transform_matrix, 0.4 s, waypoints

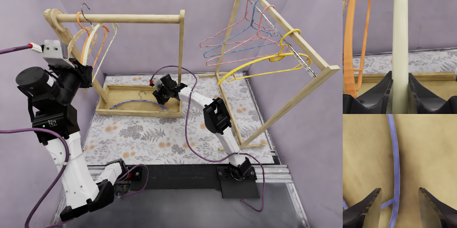R 451 116 75, 36 63 -69, 87 -49 0, 35. L 283 330 500, 100 -7 1, -7 -100 -1, 11. Camera -128 24 850, 52 2 -86, 0 -100 -2
right matrix: 0.338 0.869 0.361 0.451 0.599 -0.495 0.629 0.116 0.726 0.004 -0.688 0.075; gripper: 0.035
left matrix: -0.014 -0.067 0.998 0.283 -0.010 -0.998 -0.067 0.330 1.000 -0.011 0.013 0.500; gripper: 0.011

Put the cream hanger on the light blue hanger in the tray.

right matrix: 0.330 0.871 0.364 0.447 0.606 -0.491 0.626 0.113 0.723 0.014 -0.690 0.085
left matrix: 0.009 -0.100 0.995 0.278 -0.002 -0.995 -0.100 0.325 1.000 -0.002 -0.009 0.495; gripper: 0.000
